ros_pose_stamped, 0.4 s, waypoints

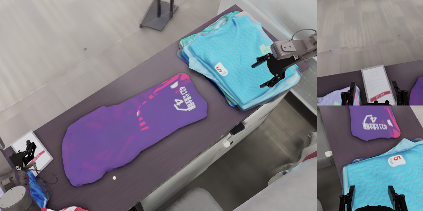R 325 -510 112, 31 51 -80, 93 -35 14, 65. L 573 234 114, 81 -10 -58, -14 -99 -2, 70. Camera 125 59 943, 34 -26 -90, -61 -79 0
right_pose: {position: {x: 0.3245, y: -0.5095, z: 0.1123}, orientation: {x: -0.768, y: -0.557, z: -0.293, w: 0.123}}
right_gripper: {position: 0.0651}
left_pose: {position: {x: 0.5734, y: 0.2338, z: 0.1138}, orientation: {x: 0.887, y: -0.067, z: 0.457, w: 0.024}}
left_gripper: {position: 0.0702}

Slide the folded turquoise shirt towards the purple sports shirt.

right_pose: {position: {x: 0.2896, y: -0.5634, z: 0.0714}, orientation: {x: -0.707, y: -0.655, z: -0.232, w: 0.130}}
right_gripper: {position: 0.0638}
